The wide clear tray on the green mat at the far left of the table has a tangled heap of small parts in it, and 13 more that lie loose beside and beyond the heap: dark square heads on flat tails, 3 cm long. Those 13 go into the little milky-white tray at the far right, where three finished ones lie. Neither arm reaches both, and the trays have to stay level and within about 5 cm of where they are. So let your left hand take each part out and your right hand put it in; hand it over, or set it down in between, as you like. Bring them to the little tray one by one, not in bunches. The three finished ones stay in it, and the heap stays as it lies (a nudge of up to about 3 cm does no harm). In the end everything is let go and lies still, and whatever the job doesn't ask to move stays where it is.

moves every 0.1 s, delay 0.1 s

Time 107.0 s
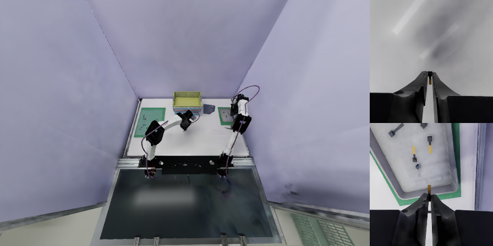C559 R623723405507597525598499478006 L502729366522595523573499431006

R503521502497499502500 L510515511502498500500
R502523502497499502500 L510517511
R502526501497499502500 L509519510
R502523501498499502500 L507517510
R502523501498499502500 L506515510
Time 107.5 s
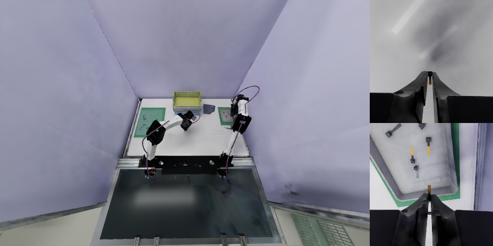C559 R623724406506597524598499479006 L504731367522595523574499432006

R501523501497499503500 L504514509
R500522500497500503500 L504514508
R500522500497500503500 L503514508
R500520500497500502500 L503514507
R500517500498500502500 L503513506
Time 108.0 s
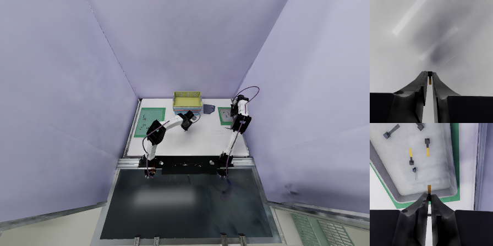C559 R624726406506597523598499479006 L505732367522594524574500433006

R500512500 L502507505
R499506500 L502501504
L502498502
L501498501
L500498500
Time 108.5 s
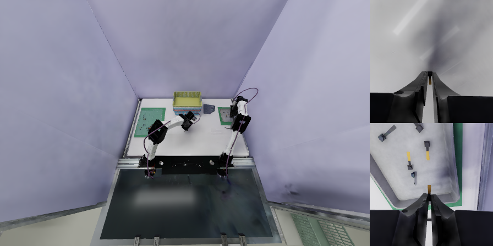C559 R624730406504597522598501479006 L505735369522594525574501433006

L500498500
L500498500
hold
L500498500
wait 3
R499505499 L500504499
R498512499 L500509499
R498513499 L500512499
R499507503 L499515499
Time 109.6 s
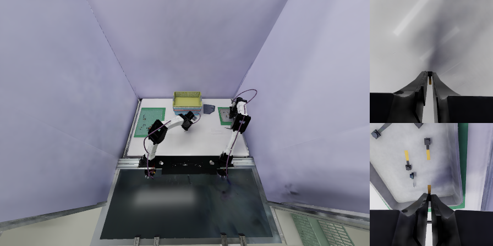C559 R623735404503598519598501479006 L506735369522594525574501433006

R501500507504500498500 L498517498
R501497508504500498500 L496519496
R501494507504500498500 L495521494498500502500
R500494506503500499500 L494521493497500503500
R500495504502500499514 L494519493497500503514
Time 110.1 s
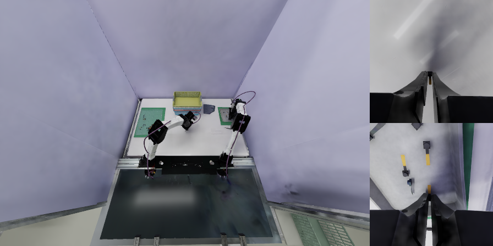C559 R623738404503598520598501479006 L507735370524593527574500433006

R500493504502500499511 L494516494497500502513
R500493504502500499508 L494515494498500502510
R500493504 L494514494
R500493504 L495512494498500502500
R500493504 L497507497
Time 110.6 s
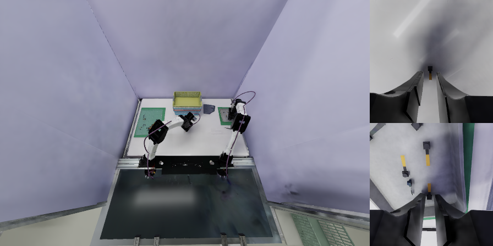C559 R623738404503598520598501479017 L506738369523594526574501433019

R500483503 L499494499
R500473503 L500483499500498500500
R495460500 L493473500499495501500
R488452495501502499500 L486462502499491501500
R475461485499503500500 L475460506500486500500
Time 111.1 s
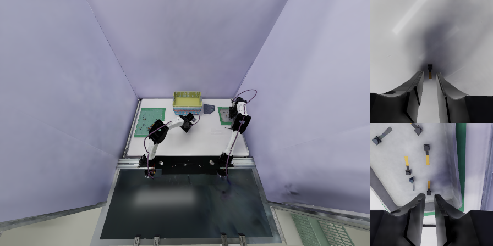C559 R624733406504597522598501479017 L504739368520595524575500434019

R464467478499505500500 L465460509500481500500
R458476474499506500504 L456464511501478500500
R457485474499508500500 L450471510500476501500
R461492480500509499505 L448480505499476502500
R463497482501510498500 L449485503498476502500
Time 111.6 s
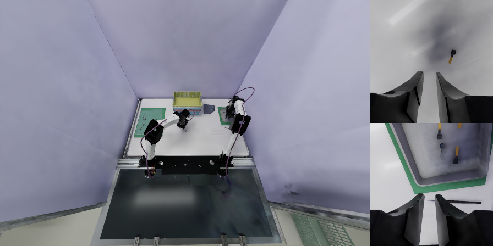C559 R609724398503598520597502477020 L494731372515595527588500452019

R463498482501510498500 L450485503498476502500
R462497483502510498500 L451484504498476501500
R462495485502510498500 L451484504499476501505
R463496485502510498500 L451485503498476501505
R463498484501510498506 L450486502498476501500
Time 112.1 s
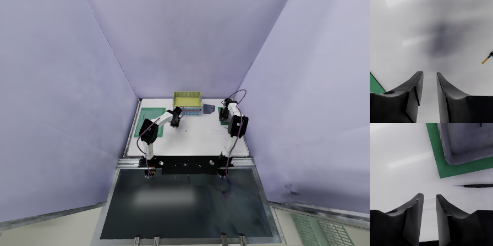C559 R592724391504598518596501471021 L477730375506596527598500479021

R463499483501511498506 L451487502498477501500
R462500483501511498506 L451488501498477501500
R462500483501511498500 L451488501498477501500
R462500484501511498500 L452488500498477501500
R462500484501511498500 L452488500498477501500
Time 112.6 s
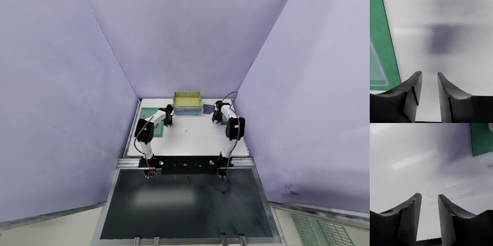C559 R575725384505598517594501465028 L460730378498597524600500508023

R462500485500511498500 L452488499498477501500
R462501485500512498500 L452488499498477501500
R462501485500512498500 L452488499498477500500
R463502483499512498500 L453488499498477500500
R464502484499512498500 L453488500498477500500
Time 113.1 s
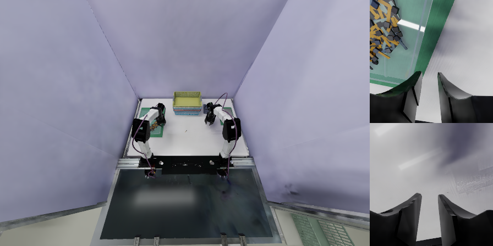C559 R557725380506598517591502458028 L443730381492598520593500536023

R464502484498512497500 L455488501498477500500
R464502484498512497500 L455488502498477500500
R463503486497511497500 L455488505498477500500
R463503490498511497500 L455491505497477500500
R463506492497511496500 L455493504496477500500
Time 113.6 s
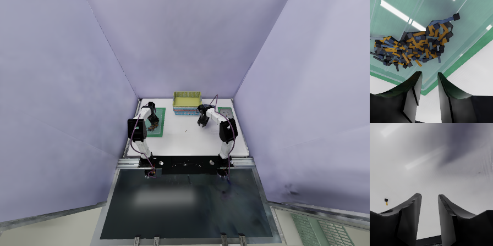C559 R539725375506598517588503452028 L427729383489598516579499561023

R464510492496512495500 L455494502496477499500
R463510491496512495500 L456493502496478499500
R465510492496511495500 L460492501496480499500
R468509492497511495500 L464492500496481499500
R474509494497510495500 L470493499497484499500
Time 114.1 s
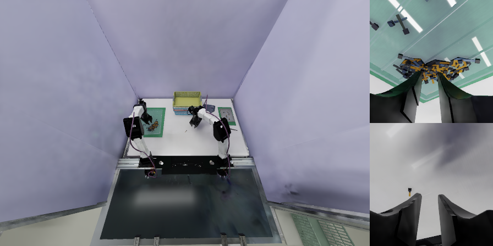C559 R521725374506599516584504445028 L410729386487599511560499580023

R479510494497510494500 L474493498497486499500
R485511495497508494500 L478494497497488499500
R489512496497507494500 L481495498497489499500
R493513495497506494500 L484496497497491499500
R495513496497506494500 L486496497498492499500
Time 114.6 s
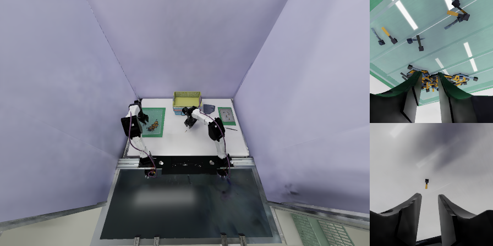C559 R510726373506599515580504440028 L402730388487599507547500588023

R497513497497505494500 L487497496498494500500
R499513497497504494500 L488497497498494500500
R501514497498503494500 L489498498498495500500
R502515496498503494500 L490499498498495500500
R503517497498503494500 L491500498499496500500
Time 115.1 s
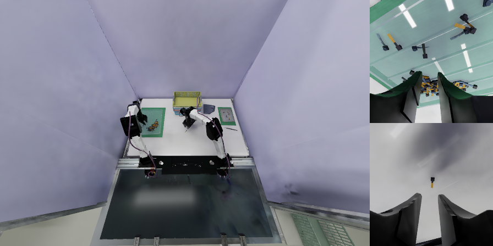C559 R506728372507599514578504438028 L399732387487599505541501591023

R503519498498503494500 L491499498499497500500
R505518499498502494500 L492498499
R506515499498502494500 L493498498
R506512499499502494500 L494497499
R506511499499502495500 L494495499
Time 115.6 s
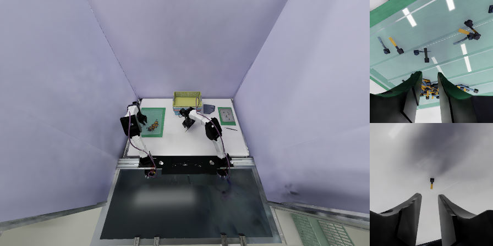C559 R506730372508599513577502437028 L398733387487599504540501592023

R505511499499501495500 L494495499
R506511499499501495500 L494495499
R505510499499501495500 L495495499
R504507499499501496500 L497495499
R503502499 L499497498
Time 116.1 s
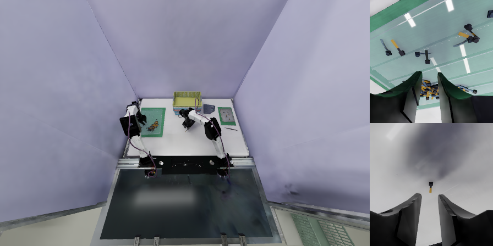C559 R506733372511599512577499436028 L397733388487599505538501592023

R502498499 L501498497
R501496500 L501500497
R500497500
R500498500
hold
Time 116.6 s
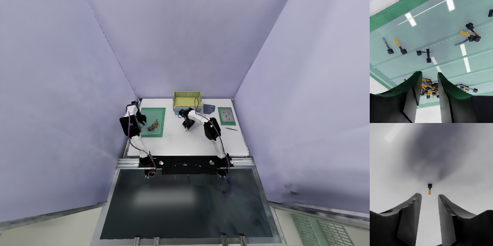C559 R507733372512599512576498436028 L397732387487599504538502592023

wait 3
R499506500 L498506500
R499511501 L497510499
R499514501 L496513499
R499517501 L497517499
R500518500 L498519498
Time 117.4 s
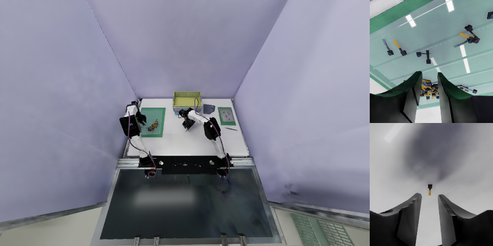C559 R507734372512599512576498436028 L396733387487599504538501593023

R501516499 L499517497
R501516499 L500516497
R501515499 L500515498
R501516499 L500515497
R501516499 L500515497
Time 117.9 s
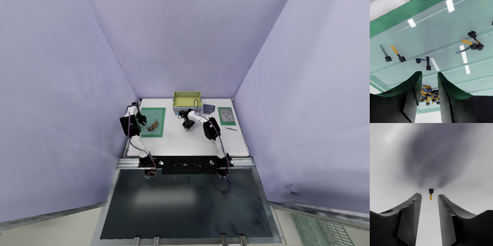C559 R506737372512599512576498436028 L396736387487599504538501593023

R501514499 L500514497
R501512498 L500512497
R501510498 L500510497
R502509498 L500509497
R502509498 L500509496
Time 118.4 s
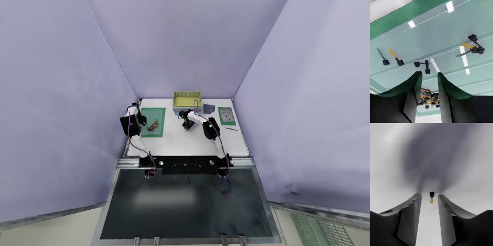C559 R506738373512599512576499436028 L396738388487599504538501593023

R502509497 L500507496
R502507498 L500504498
R500504499 L500502499
L500502499
L500502499
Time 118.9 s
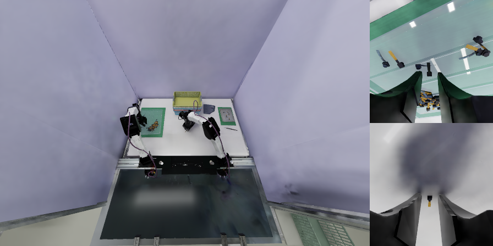C559 R507740372513599512576498436028 L396739387487599504538502593023

hold
hold
hold
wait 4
R500501499500500500476 L500502499500500500483
R500500499500500500476 L500502499500500500483
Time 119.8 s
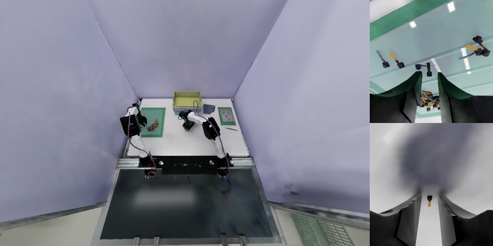C559 R507740372512599512576498436024 L396739387487599504538501592020

R501500499500500500484 L499502497499500501489
R502500498 L499502493
R502500498 L499502493
R502500498 L499502493
R502494498 L499496493497499501506
R502488498 L499490493
R502483498 L499485493
R502479498 L499480494
R501479498 L498480495
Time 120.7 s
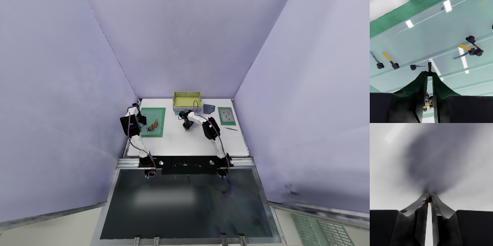C559 R507740372513599511576498436007 L396739388488599506538499592006

R498479503 L498481496
R495479506503500503500 L499481501
R494480507503500503500 L499481505503500501500
R493481507504500503500 L499481507504500501500
R493481507504500503500 L499481507504500501500
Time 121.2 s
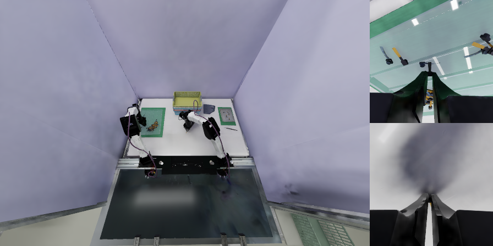C559 R508739370515598509576494436007 L396739385487599501538504592006

R494483507503500503500 L499482507504500501500
R497487504502500502500 L500484506503500500500
R498490502 L501488504
R500494500 L501493502
R500495501 L502499500
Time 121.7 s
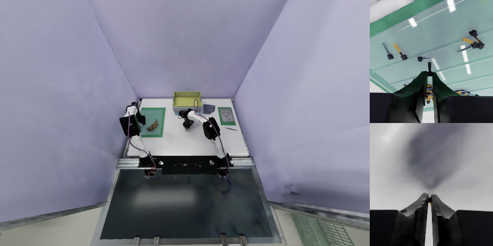C559 R507736372513599511576496436007 L395735387487599503538502593006

R499495501 L502501500
R499496501 L502502500
R499498501 L501502500
L501502500
L501502500
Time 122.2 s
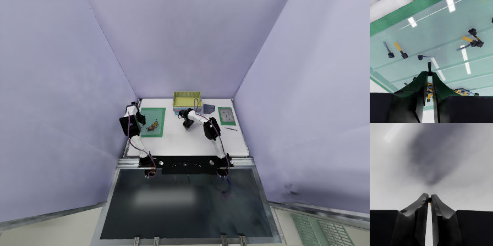C559 R507735372513599511576498436007 L396734387487599503538502593006

L501502500
hold
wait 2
R506494501 L506495499500502500500
R512487501501499500500 L512489498500505500500
R525483501501498500500 L523485496500509500500
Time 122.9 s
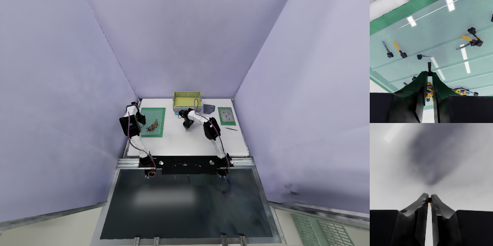C559 R507735372513599512577498436007 L396734387487599504538502592006

R538481501 L535483494500514501500
R549487500499497498500 L545486492500518500500
R552495502499496498500 L549492488498519500500
R550501503499494498500 L546497487497519500500
R548504503499493498500 L543500487497518500500
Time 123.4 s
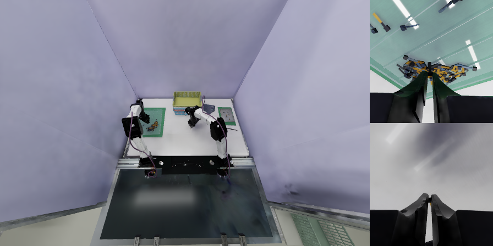C559 R521726372512598513577499436007 L409728386488599508553500585006

R545503505500493499500 L543501487498518500500
R544503507501493499500 L544500488498518500500
R545504508501493499500 L544500490499518500500
R545504508501493499500 L544500492500519500500
R545505509500493499500 L543502491499519500500
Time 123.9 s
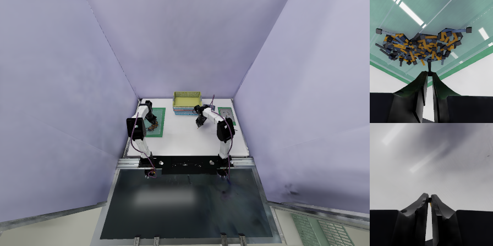C559 R538724374512598514579499439007 L426727382489599509570501571006

R545506509500493499500 L542503491500518500500
R544506510500492499500 L542502492500518500500
R544507510500492499500 L543503491500518500500
R543506512500492500500 L543502493500518500500
R542505513500492500500 L543502493500518500500
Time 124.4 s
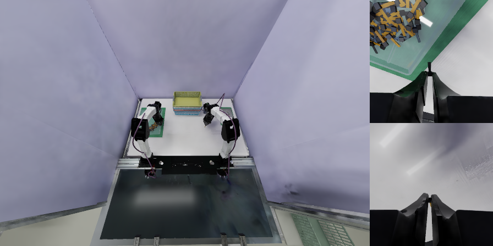C559 R556723379512598515581499442007 L442727379492599510585502553006

R542505514500492500500 L543502493501518500500
R541505516500492500500 L543502494501518500500
R539504520501492500500 L543502495501519500500
R539504524501492500500 L544502497501519500500
R539507526501492500500 L544502499501518500500
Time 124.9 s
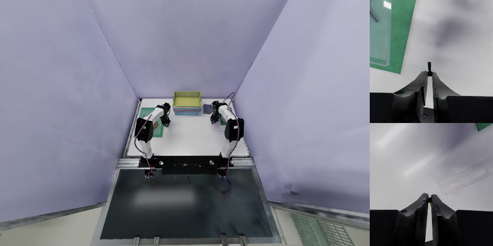C559 R572721383512598517584499445007 L458727375494599512595501533006

R539512525499492500500 L545504499500518500500
R539516523497492500500 L544508496498518501500
R539515523497493500500 L543510493497518501500
R538515522497493500500 L543510492497518502500
R538516521497493500500 L542510491497519502500
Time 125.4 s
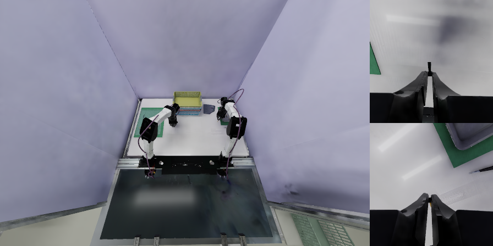C559 R588720393511597521586501449007 L476725374499599516599499511006

R538517521496493500500 L542510492497519502500
R538518522496493500500 L541512491497519502500
R536520521496493501500 L538512492497517502500
R533521518496493501500 L535513492497516502500
R528522514496494501500 L529513492497514502500
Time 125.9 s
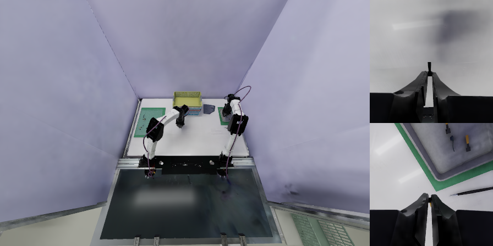C559 R603719402512597523588500453007 L492726372502599516599499489006

R524522513496494501500 L525514493497512503500
R519523511496495502500 L520515494497510503500
R516523510496495502500 L518515495498509503500
R513525506495496502500 L514516494498508502500
R512525505495497502500 L512516495498507502500
